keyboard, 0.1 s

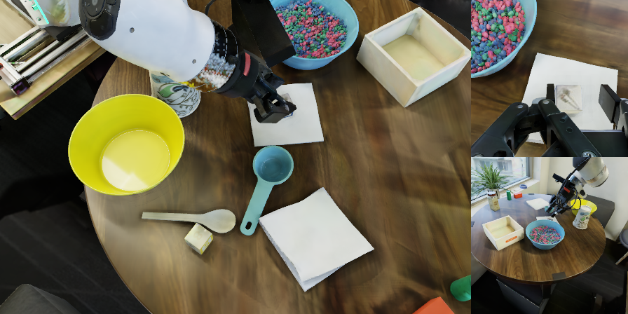R 75 554 393, 62 76 21, 31 0 -95, 50. Camera 615, 0 89 45, 100 0 0

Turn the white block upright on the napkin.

> f1
